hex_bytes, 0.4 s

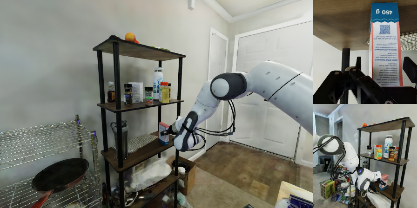R 73 412 950, -43 56 71, -86 0 -51, 66. Camera 149, 0 17 98, 100 -1 0

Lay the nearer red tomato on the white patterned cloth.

8948215A37EA93C7F020D
